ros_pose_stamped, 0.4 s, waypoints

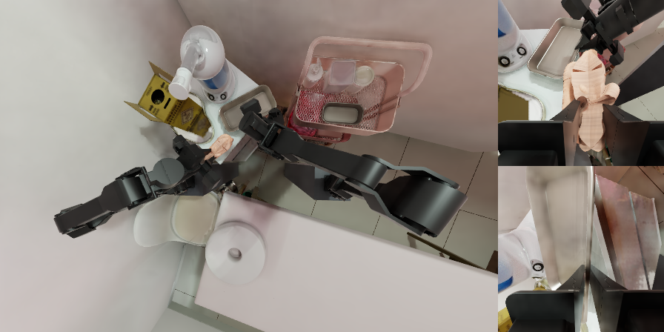R 248 14 151, 54 39 -75, -67 -33 -66, 3. L 118 138 247, 46 -52 -72, -73 -68 3, 15. Camera 91 -37 709, -4 11 -99, 0 -99 -11
right_pose: {position: {x: 0.2485, y: 0.0143, z: 0.1505}, orientation: {x: -0.803, y: 0.478, z: -0.143, w: 0.326}}
right_gripper: {position: 0.0033}
left_pose: {position: {x: 0.1175, y: 0.1379, z: 0.2469}, orientation: {x: 0.853, y: -0.364, z: 0.337, w: 0.160}}
left_gripper: {position: 0.0152}

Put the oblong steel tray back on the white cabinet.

right_pose: {position: {x: 0.2557, y: 0.0191, z: 0.1355}, orientation: {x: -0.803, y: 0.477, z: -0.145, w: 0.326}}
right_gripper: {position: 0.0000}
left_pose: {position: {x: 0.1221, y: 0.1411, z: 0.2215}, orientation: {x: 0.863, y: -0.355, z: 0.324, w: 0.156}}
left_gripper: {position: 0.0000}
